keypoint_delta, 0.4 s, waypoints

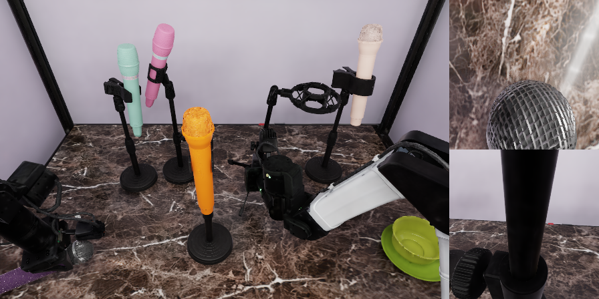R 80 506 573, -16 14 98, 99 4 15, 17. L -345 589 349, 19 97 14, 32 8 -94, 40. Camera 648, -1 64 77, 100 1 0

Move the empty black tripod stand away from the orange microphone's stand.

R497496550531504505498502497 L497528491483499516508508440
